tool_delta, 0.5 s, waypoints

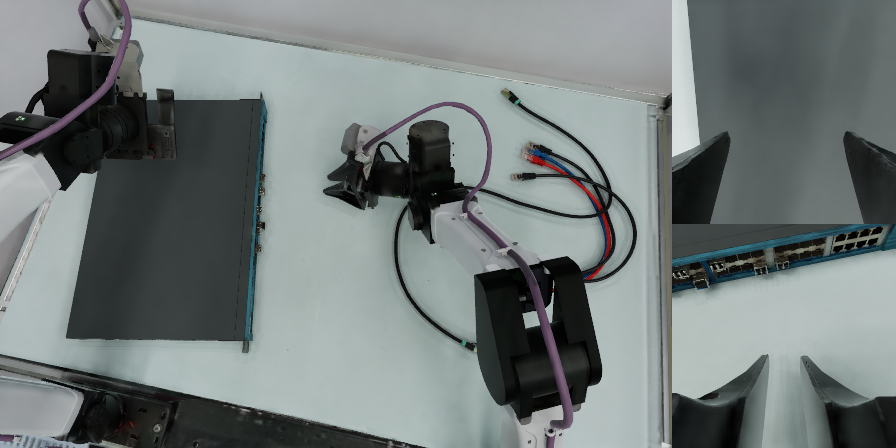R -15 699 295, -94 26 21, 23 3 97, 26. L -318 615 339, -9 78 62, 99 12 0, 88. Camera 752, -1 95 30, 100 1 0

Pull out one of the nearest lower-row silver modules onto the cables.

R500483592527509494500 L500500500
